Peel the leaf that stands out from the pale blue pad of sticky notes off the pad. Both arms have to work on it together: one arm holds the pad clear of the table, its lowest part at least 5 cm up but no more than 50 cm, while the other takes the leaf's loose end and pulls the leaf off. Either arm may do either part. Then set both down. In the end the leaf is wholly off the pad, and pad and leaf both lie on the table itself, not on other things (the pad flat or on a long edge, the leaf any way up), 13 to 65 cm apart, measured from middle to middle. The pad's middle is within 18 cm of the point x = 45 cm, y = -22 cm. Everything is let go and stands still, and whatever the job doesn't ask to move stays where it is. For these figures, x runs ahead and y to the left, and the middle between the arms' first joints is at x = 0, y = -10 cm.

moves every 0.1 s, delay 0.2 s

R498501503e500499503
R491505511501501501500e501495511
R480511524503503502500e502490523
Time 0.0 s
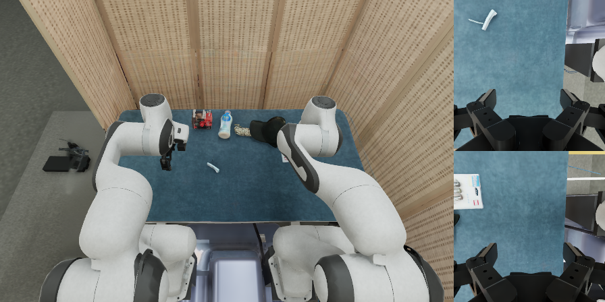C558 R574720376500600498498498400085e573633260 L449719376498600499497499400085e449635257

R468518535504505503500e502486536
R459524541504507503500e500485546
R451530544504508505500e498486554
R443535545504509506500e495489561
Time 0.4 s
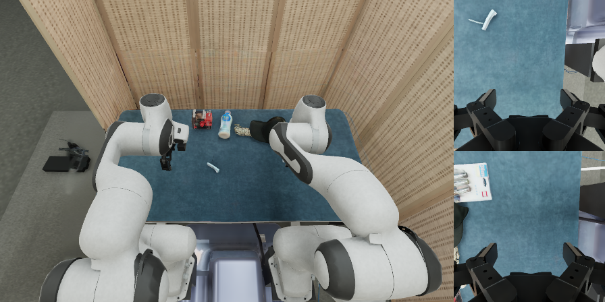C558 R564726386496600503493503400085e573630269 L449719376498600499497499400085e449635257

R436541542504510507500e492493565
R431545536504511508500e488499566
R430549528504513509500e484504565
R432551521503514509500e480510563
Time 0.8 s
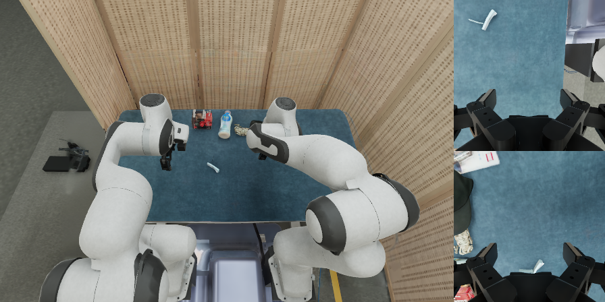C558 R536743404487599511476507403085e569627296 L449719376498600499497499400085e449635257

R434552513501513509500e478515560
R439550506500513509500e477519555
R448546500500513508500e477521546
R457540496500512507500e479521538
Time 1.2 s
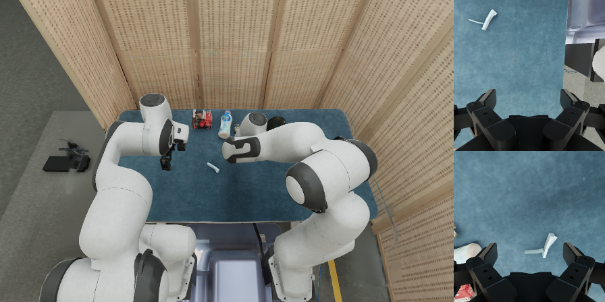C558 R512762409478596516459505409085e562631318 L449719376498600499497499400085e449635257

R465533494500510505500e481519529
R476524495500507504500e486515521
R486514497500504502500e492509512
R495504500e498503504
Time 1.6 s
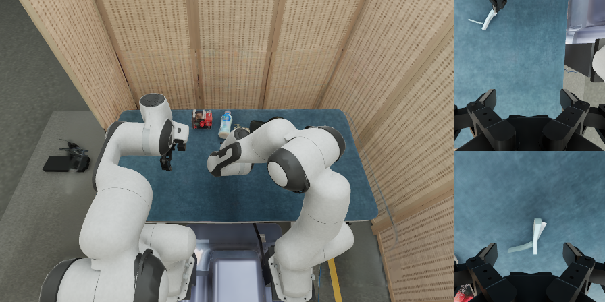C558 R495778407473594519445501417085e554639332 L449719376498600499497499400085e449635257

hold
hold
hold
hold
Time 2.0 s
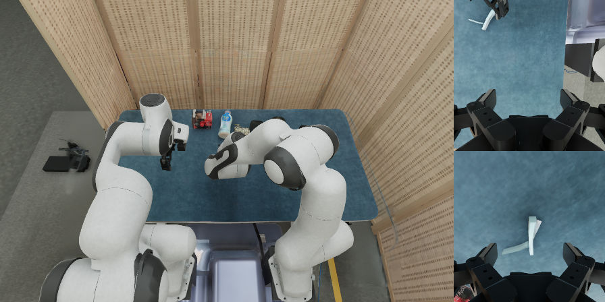C558 R493780406472594520442500418085e552641335 L449719376498600499497499400085e449635257

R495514503500500500460
R489528505500501500460
R489527506500501500460
R493516505500500500460
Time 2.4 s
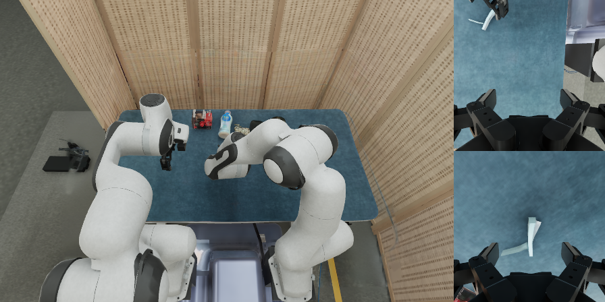C558 R492783406472594519442500418076e552642336 L449719376498600499497499400085e449635257

R497505504500500500467
R498506503500500500460
R498508501500500500460
R498504502501500500466
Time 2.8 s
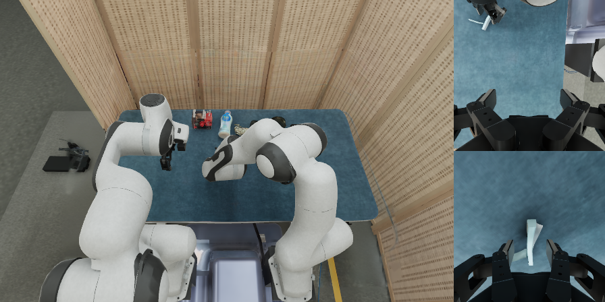C558 R490790408472594519442499419038e548647342 L449719376498600499497499400085e449635257

R499502501501500500476
R499501501500500500485
R500502500500500500492
R500502500500500500492
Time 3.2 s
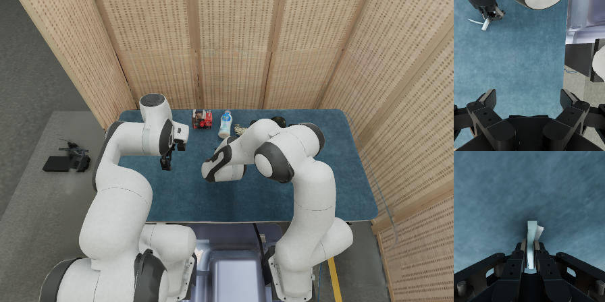C558 R489791408472594520442500419008e548648343 L449719376498600499497499400085e449635257

R500502500500500500492
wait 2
R504492499500497500492
R507482498500494500492
R515473495500490500492 L511508505498503496500
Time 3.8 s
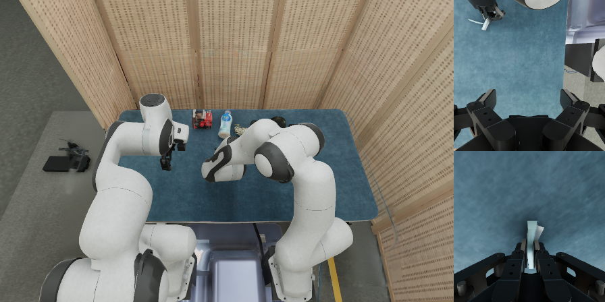C558 R489791408472594520443500418008e549648342 L449719376498600499497499400085e449635258

R518471493500486500492 L521515511497507492500
R519480492499486500492 L528521516496508490491
R517486493499487501492 L527520517496508490491
R513489493500488501492 L524516513497508491494
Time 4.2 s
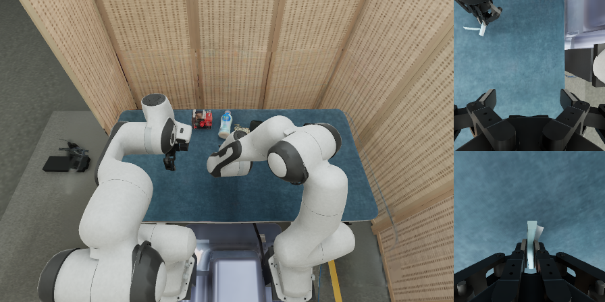C558 R496781407469594514458500409008e558642338 L456724379507600496489496401082e447632264

R514488493500488500492 L524516514497508491495
R515487493500487500492 L526518515496508490495
R514487494499489500492 L526517515496507490495
R516488494500489500492 L525517516496507491495
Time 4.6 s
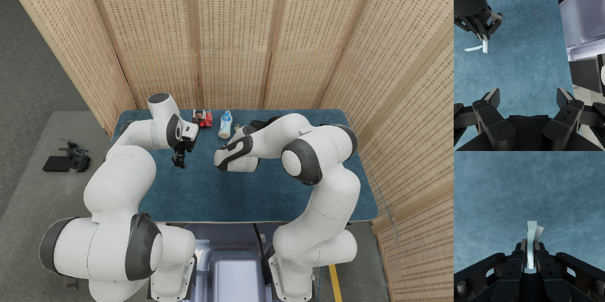C558 R501778405467594509474500404008e565639336 L465730383517598490478494403073e445628276

R515489492500487500492 L525516514497508490495
R515489492500488500492 L525517513496507491500
R516491493499488500492 L524519515496507491495
R516493493500488500492 L526517515497508490495
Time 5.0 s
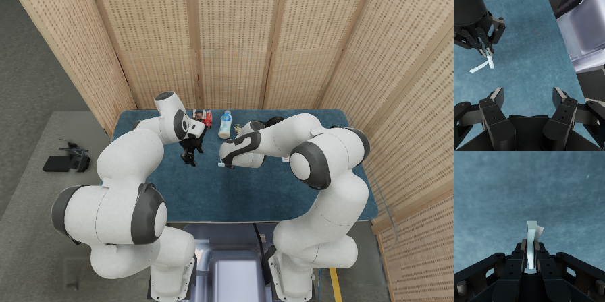C558 R507774402466594503491500400008e569636331 L476737388529594482467492406065e446626292

R515494493500489500492 L525516514497507490500
R517495493500488500492 L524517514496508491495
R516495492500487500492 L526517515496509490495
R516496494500489500492 L525516515496507491500
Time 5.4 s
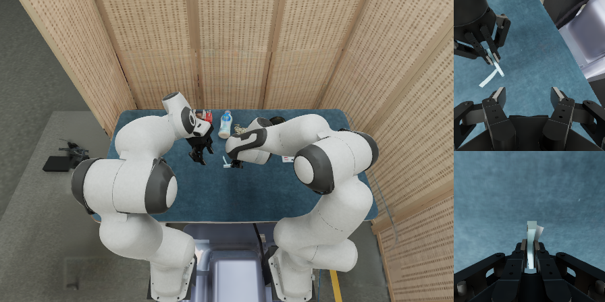C558 R513771400466594497509500400008e571634327 L486745394538589474455493411060e450628308

R516496493500489500492 L525517514496507491495
R515496492500488500492 L524515513496508491495
R517496493500489500492 L524515514496507491500
R510497496500493500492 L514511510498504495500
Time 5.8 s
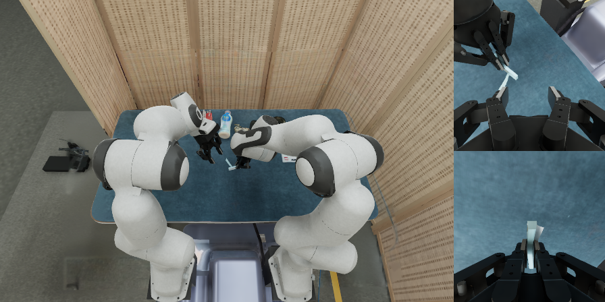C558 R519770398467594491526500403008e571632324 L496752399546582465445495417052e454632323

R507498496500495500492 L510507506498503495495
R507498496500494499492 L510505505499503495495
R509497496499494499492 L512508507498504495500
R508498497500496500492 L511509507498503497500
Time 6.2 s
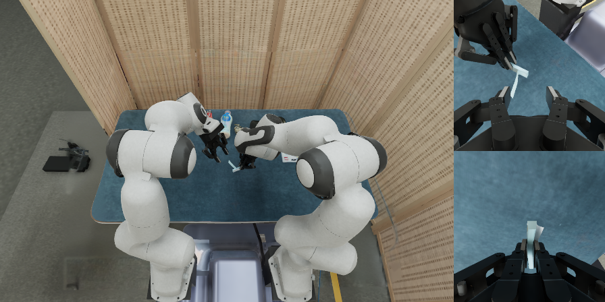C558 R524769396468594487537500407008e572632322 L502756402550576458438498421045e457637333

R506498498500497500492 L508504505498502497500
R505498497500497500492 L506503504499502497500
R504498497500497499492 L506504503499502497500
R505498498500497500492 L507504504
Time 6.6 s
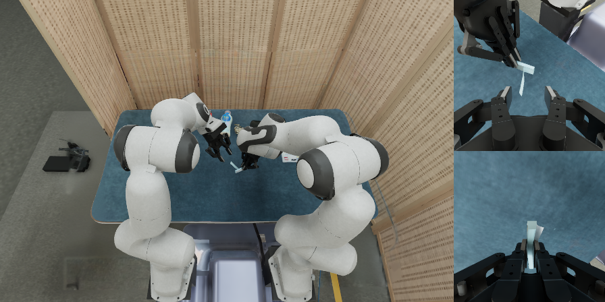C558 R526769395468594485542500409008e572631322 L506759404551573455435498424045e459640338

R505498498500497500492 L506504504499501498500
R505499498 L504502503
R502498499 L502502502
R501499499
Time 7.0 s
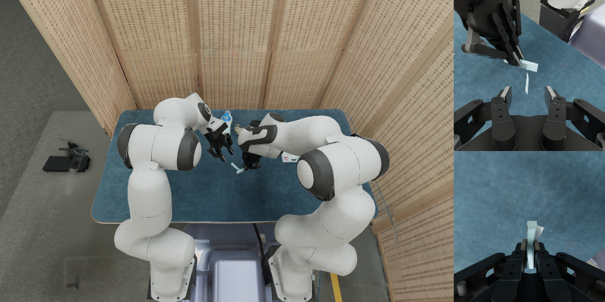C558 R527769395469594484545500411008e572631321 L508761405552571453434499425045e459642341

hold
hold
hold
hold
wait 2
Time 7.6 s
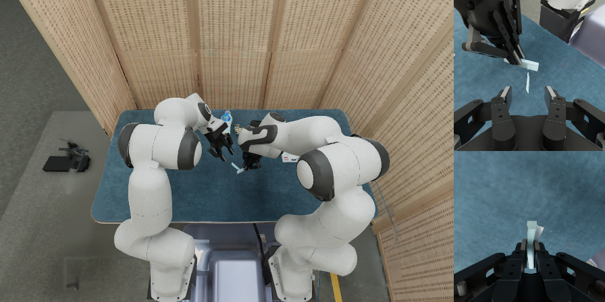C558 R528769395469594484545500411008e572631321 L508761405553571453434499425045e459642341

hold
hold
L508511493499501499485
L516521486498501499485
L516524485498500500488
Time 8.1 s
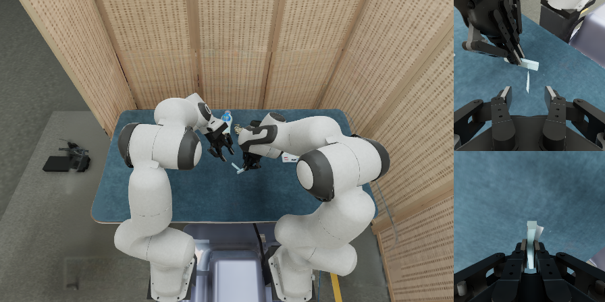C558 R528769395469594484546500411008e572631321 L508761405553571453434500425043e460643342

L510515492500500500494
L505505496
L503504497500500500492
L503505496500500500494
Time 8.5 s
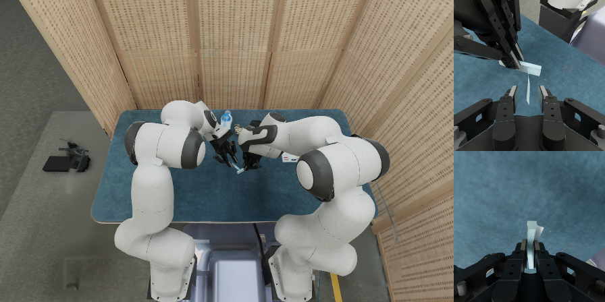C558 R528769395469594484545500411008e572631321 L514768401553569451433499426026e462645344

L502504498501499501475
L501502499501499501480
L500500499500500500483
L500499499500500500493
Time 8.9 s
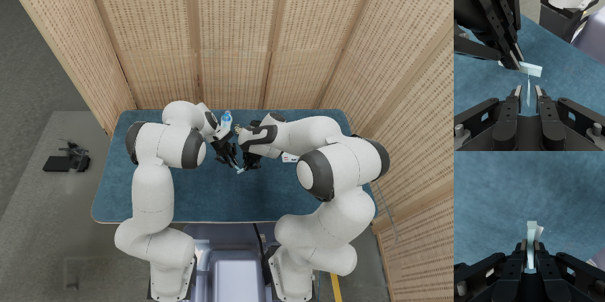C558 R528769395469594484545500411008e572631321 L515770400553569451433498426012e462645344

hold
hold
L494500502
L488500504
L483500505
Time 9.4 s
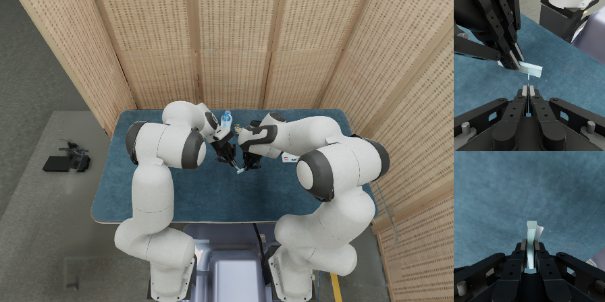C558 R528769395469594484545500411008e572631321 L515770400553569451433498426001e462645344

L484500505
L488500504
L491501503
L492501502
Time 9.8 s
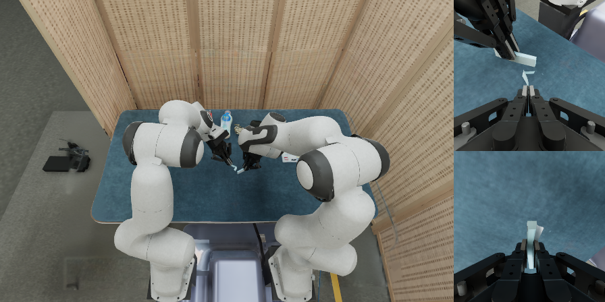C558 R528769395469594484546500411008e572631321 L509770402553569451434499425001e461645345

L492501502
L492501503
L492501503
L494501502
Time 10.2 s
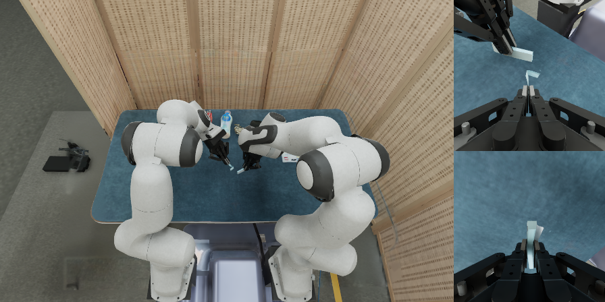C558 R528769395469594484546500411008e572631321 L506770402553569451434499425001e460645345

L497501501
hold
hold
hold
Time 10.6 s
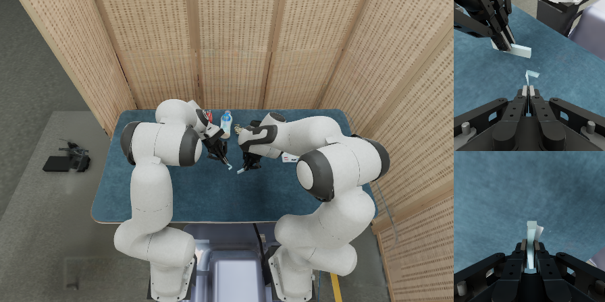C558 R528769395469594484545500411008e572631321 L505770403553569451433499425001e459646346

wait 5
R500507500 L485505497
R500515500 L472510495
R501521500 L463513493
R501520500 L465512493
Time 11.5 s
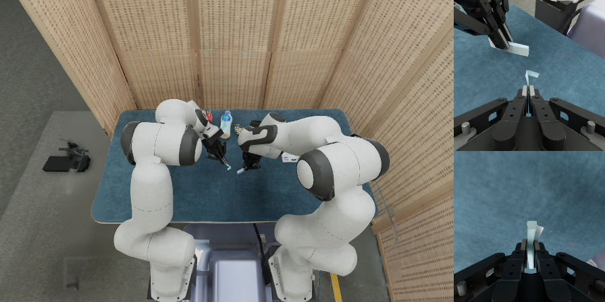C558 R527771395469594484546500411008e573632323 L499772402553569451433498426001e458646346

R501517500 L470510493
R500519500 L470513493
R501521500 L471515494
R501520500 L475515495
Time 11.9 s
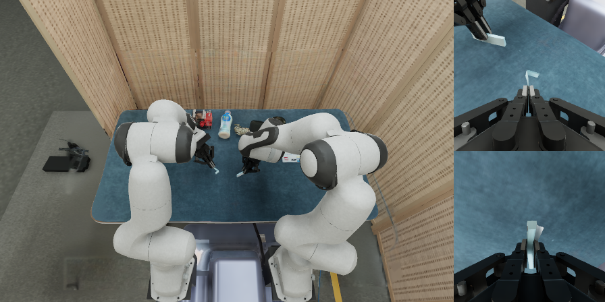C558 R527778395469594484546500411008e576635330 L487776400553569451433498426001e455646347

R500511501 L486509497
R500508501 L494510498
R500508501 L497513499
R500511500 L497516499
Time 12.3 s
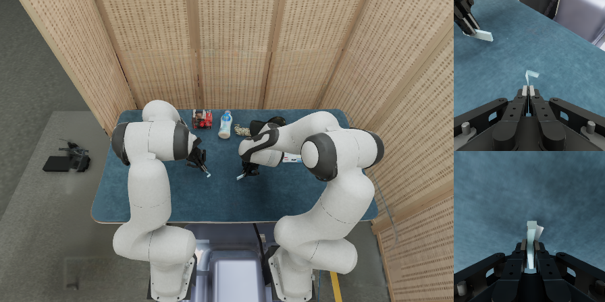C558 R528785394469594484546500411008e578638336 L478781398553569451433498426001e452648350

R500509501 L497512500
R500506501 L499507502
R500504501 L499507501
R500505500 L499508500
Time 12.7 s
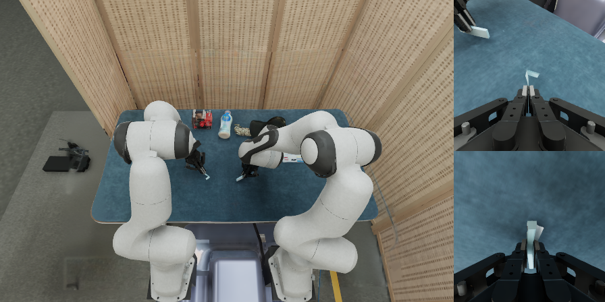C558 R528789395469594484546500411008e579641339 L476786398553569451433498426001e452651352

R501505500 L499508500
R501505500 L499507501
R500503501 L500505501
L501503501
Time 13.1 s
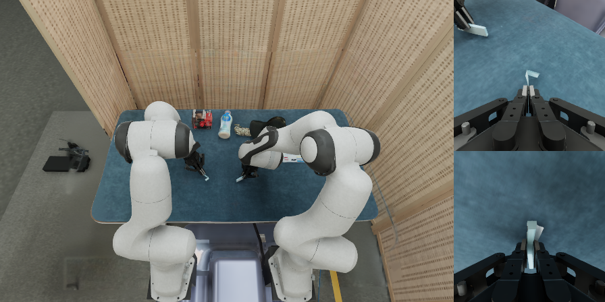C558 R528790394469594484546500411008e579642341 L476789397553569451433498426001e452652354

hold
hold
hold
hold
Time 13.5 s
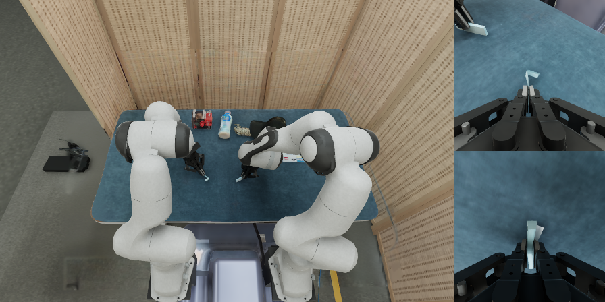C558 R527791395469594484546500411008e579642341 L476790398553569451433498426001e452653354

R500500500500500500532 L501500500500500500539
R500499500500500500532 L501499500500500500539
R500499500500500500530 L500499500500500500536
R500498500500500500522 L500498500500500500527
R501488500500500500515 L497488502500500500520
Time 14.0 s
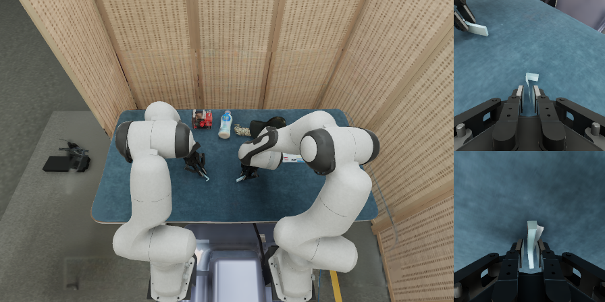C558 R528791395469594484545500411023e579642341 L476790398553569451433498426018e452653354

R502478500500500500506 L495477504500500500511
R504467500500500500505 L491465506500500500506
R504464499 L490461507500500500505
R504462500499499500508 L490460508499501500507
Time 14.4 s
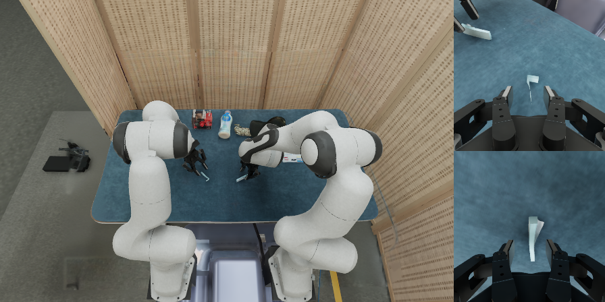C558 R528785395469594485545500411042e578639336 L475784399553569451433499425042e451650352

R504460500 L490460508
R502476500 L493476505
R500493498 L497493500
R499505497 L501504497
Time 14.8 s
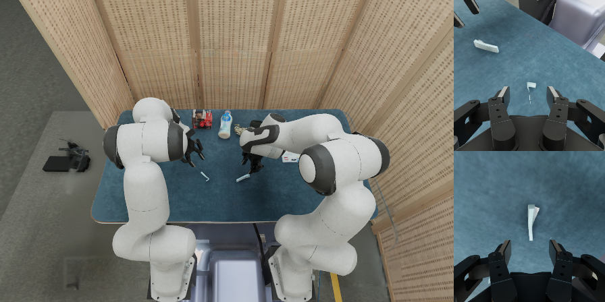C558 R530770396470594484546499411050e574632324 L471769403553569451433499426050e449645346

R500502500 L501503499
hold
hold
hold
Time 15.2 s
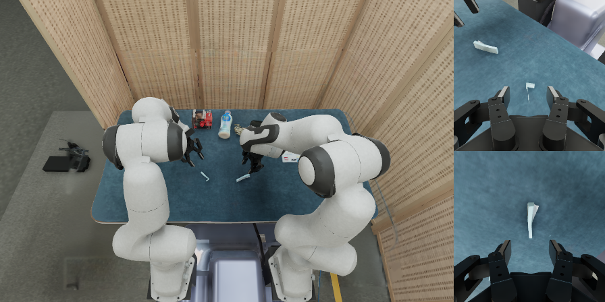C558 R529770396470594484546499411050e573632323 L471768403553569451433499426050e448644345

hold
hold
hold
hold
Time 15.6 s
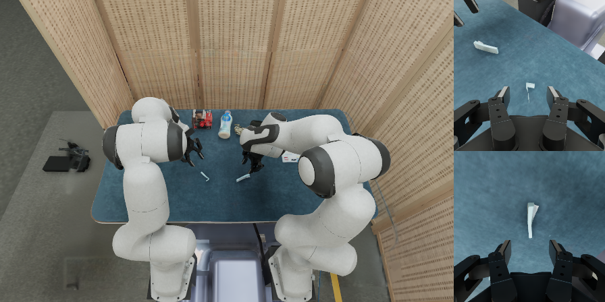C558 R529770396470594483546499411050e573632323 L471768403553569451433499426050e448644345

hold
hold
hold
hold
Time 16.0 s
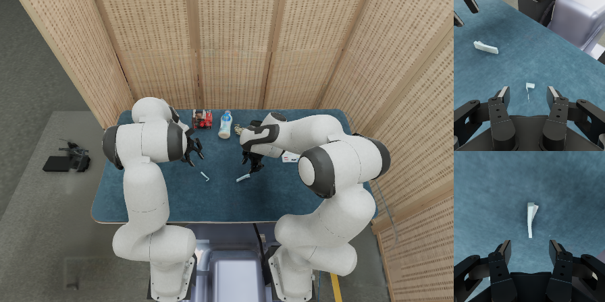C558 R529770396470594483546499411050e573632323 L471768403553569451433499426050e449644345

hold
hold
hold
hold
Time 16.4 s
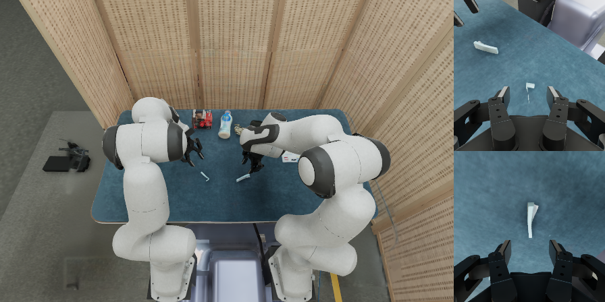C558 R529770396470594483546499411050e573632323 L471768403553569451433499426050e449644345

done
